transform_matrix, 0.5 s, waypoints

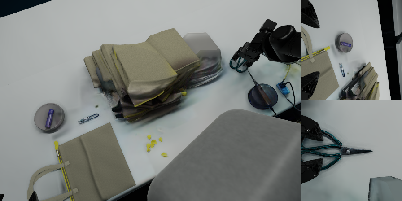R 419 -587 15, 13 -23 -96, -87 -50 0, 40. L 273 453 224, 77 -29 -57, -36 -93 -1, 92. Camera 158 59 860, 31 -15 -94, -44 -90 0
right matrix: 0.481 -0.867 0.131 0.419 -0.836 -0.498 -0.230 -0.587 0.265 0.001 -0.964 0.015; gripper: 0.040
left matrix: 0.530 -0.365 0.765 0.273 -0.215 -0.931 -0.295 0.453 0.820 -0.008 -0.572 0.224; gripper: 0.092

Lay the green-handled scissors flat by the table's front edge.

right matrix: 0.482 -0.867 0.127 0.416 -0.836 -0.498 -0.228 -0.585 0.261 0.003 -0.965 0.014; gripper: 0.008
